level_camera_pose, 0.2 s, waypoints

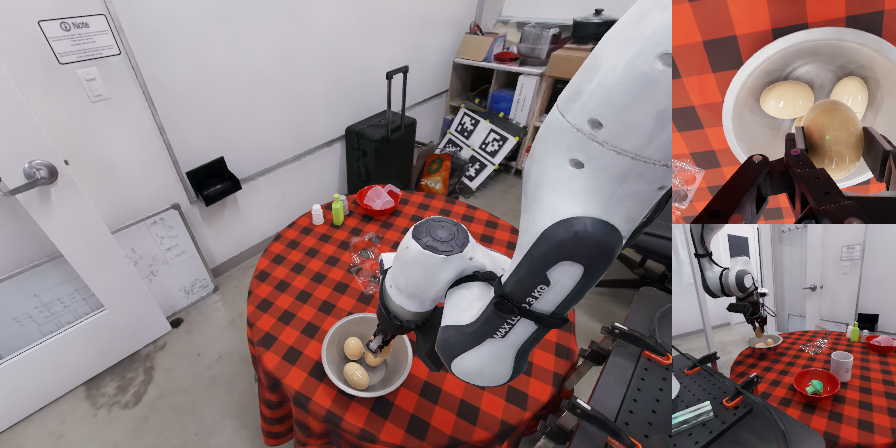R 51 619 378, -19 97 15, -65 -1 -76, 45. Camera 760, -4 63 78, 100 7 0
R513655344481597515435499424045

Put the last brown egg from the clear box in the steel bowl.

R513662343482597516435500424005
